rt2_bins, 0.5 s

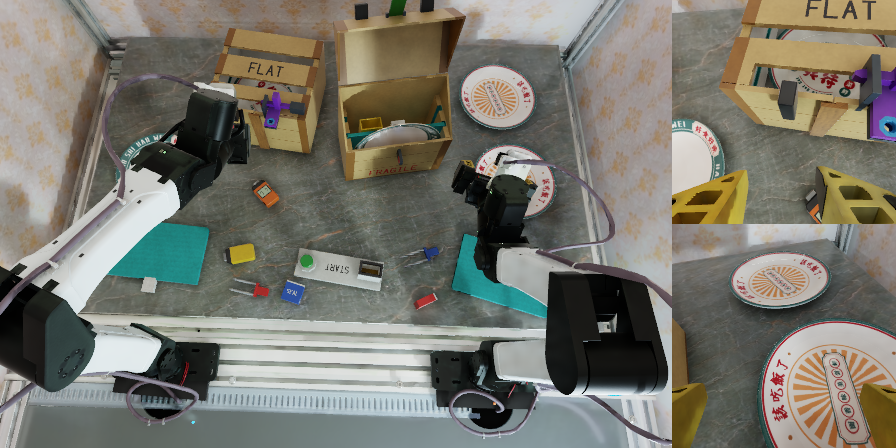R 386 -331 79, 87 -22 -45, -27 -96 -5, 94. L 407 196 173, 70 9 -71, 4 -100 -8, 41. Camera 10 -29 844, 32 2 -95, 3 -100 -1

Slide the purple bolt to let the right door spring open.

0 128 128 128 128 128 128 0 148 87 146 119 162 105 167
